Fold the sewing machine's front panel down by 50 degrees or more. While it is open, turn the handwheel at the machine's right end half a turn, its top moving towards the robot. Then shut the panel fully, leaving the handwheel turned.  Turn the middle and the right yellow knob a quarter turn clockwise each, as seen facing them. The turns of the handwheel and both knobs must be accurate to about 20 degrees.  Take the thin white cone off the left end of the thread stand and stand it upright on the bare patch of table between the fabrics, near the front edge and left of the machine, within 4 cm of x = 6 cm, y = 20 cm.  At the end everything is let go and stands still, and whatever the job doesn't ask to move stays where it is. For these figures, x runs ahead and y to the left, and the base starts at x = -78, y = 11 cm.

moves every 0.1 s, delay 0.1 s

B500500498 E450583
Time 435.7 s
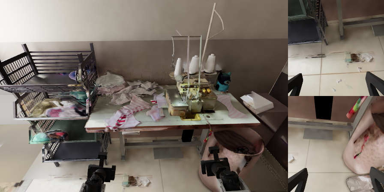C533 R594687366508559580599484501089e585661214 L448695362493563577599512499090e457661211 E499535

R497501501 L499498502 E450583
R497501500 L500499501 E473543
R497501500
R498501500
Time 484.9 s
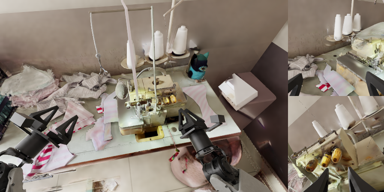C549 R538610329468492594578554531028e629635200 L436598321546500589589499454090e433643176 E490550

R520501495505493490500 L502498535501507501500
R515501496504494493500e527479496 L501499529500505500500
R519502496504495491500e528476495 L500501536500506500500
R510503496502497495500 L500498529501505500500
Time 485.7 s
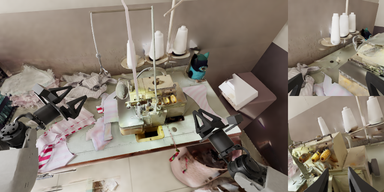C549 R549609328455489589582534546028e648620200 L438600345560501580580499440090e421642202 E490550

R504502498501499498500 L503497535501506501500
R504501499 L502497529501505500500
R502501500 L507498536501506500500
L508498528501505500500
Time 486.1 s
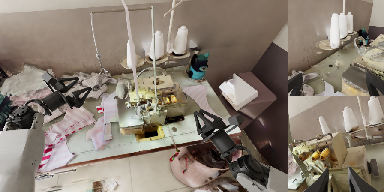C549 R550609327454489588582533547028e650618199 L441600356566500575575499434090e418639216 E490550

L513499534500506500500
L509497527500504500500
L519498536501505500500
L528499542501506500500
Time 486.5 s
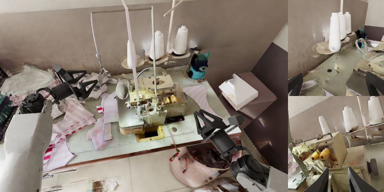C549 R550609327454489588582533547028e650618199 L445600368572501569569499428090e419637229 E490550

L523499533500504500500
L527494532501505500500
L532497536501506500500
L534501540500505500500
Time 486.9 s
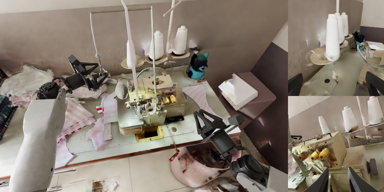C549 R550609327454489588582532547028e650618199 L456601381577501564564499423090e423634242 E490550

L533495534501505499500
L520494521501504499500
L510497515
L501498508
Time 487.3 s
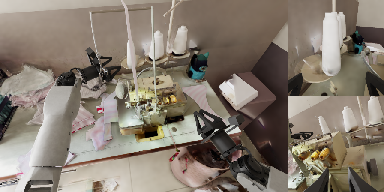C549 R551609327454489588582532547028e650618199 L468601392581500558558499419090e429630255 E490550

L500501503
L499501501
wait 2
L507501507
L515500513
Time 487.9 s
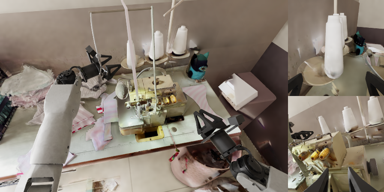C549 R551609327454489588582532547028e650618199 L467601393581500559559499419090e430629257 E490550

L525500520
L532495523
L528494521501501500494
L523496517501501500494
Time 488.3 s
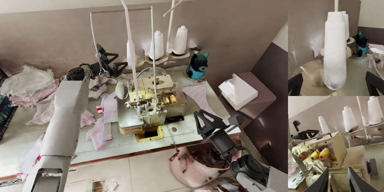C549 R551609327454489588582532547028e650618199 L476602400581501559559499419088e435628262 E490550

L518498515501500500489
L516499514500500500493
L515499511500500500491
L514498509
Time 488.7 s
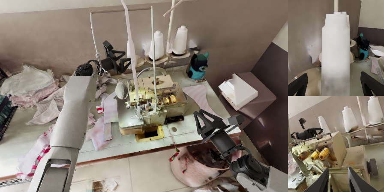C549 R551609327454489588582532547028e650618199 L483602405581501558558499419074e439626268 E490550

L510497506
L506499505
L502499503500500500494
L500499502500500500494
